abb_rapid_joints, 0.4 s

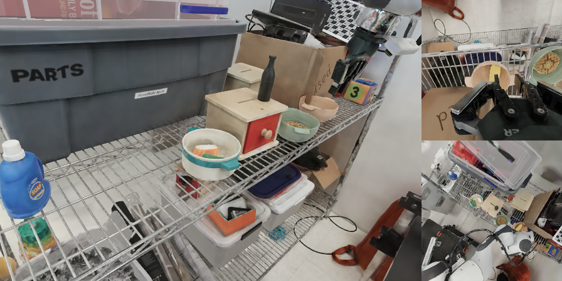R joints -35 50 3 -82 7 140 -36, 652 -392 120, 18 4 -98, 3 100 4, 38. Camera 357 382 353, 61 -60 -51, -65 -75 10
MoveAbsJ [-34.9,50.3,2.7,-81.6,7.2,139.7,-36.5], vmax, fine, tool0;
g_MoveTo 37.5;

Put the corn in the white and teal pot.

MoveAbsJ [-35.7,57.1,3.3,-72.8,9.0,139.2,-34.5], vmax, fine, tool0;
g_MoveTo 37.8;
